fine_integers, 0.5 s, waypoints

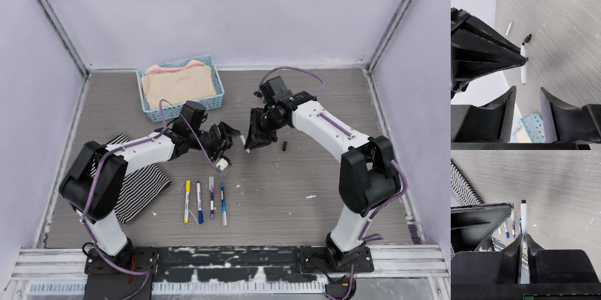R 317 -66 135, 19 49 -85, 9 -87 -48, 8. L 344 -21 125, 11 -85 -51, -36 45 -82, 40. Camera -159 -9 949, 49 1 -87, 0 -100 -2
31680,-6627,13534,-26128,-482,-2866,772,34404,-2112,12483,5759,-25934,15015,4026

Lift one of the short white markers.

31680,-6627,13535,-26140,-487,-2866,0,34733,-4517,11831,5635,-25775,15287,4048
